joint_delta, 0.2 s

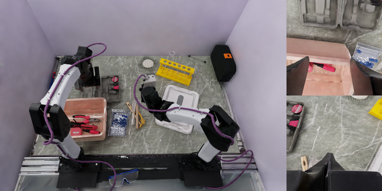R joints 49 94 52 16 33 16, 355 -21 156, 91 22 -35, 23 -97 -3, 0. L joints -9 98 94 -67 -7 -17, 350 262 193, 33 7 -94, 16 -99 -2, 72. Camera -166 9 965, 52 -3 -86, -2 -100 2

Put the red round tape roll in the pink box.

R533450476408644601500 L481560563553549590499
